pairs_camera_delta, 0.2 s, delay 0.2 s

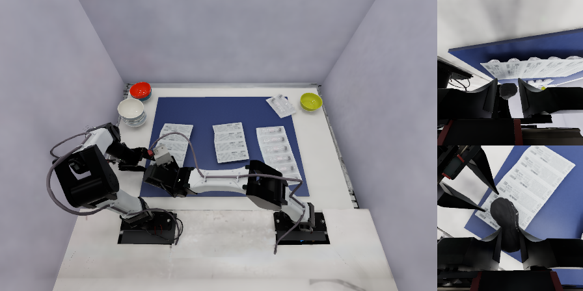R -205 110 816, -39 -28 88, 86 -45 24, 36. L -295 87 843, 34 48 81, 14 -88 46, 50. Camera 851, 0 -48 -88

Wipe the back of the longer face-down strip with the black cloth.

R: position x=+6 y=+19 z=+34 rotation rx=-0.3 ry=+4.5 rz=+4.5 grip=-10 | L: position x=-4 y=+25 z=+36 rotation rx=-2.0 ry=-1.4 rz=+1.3 grip=-1
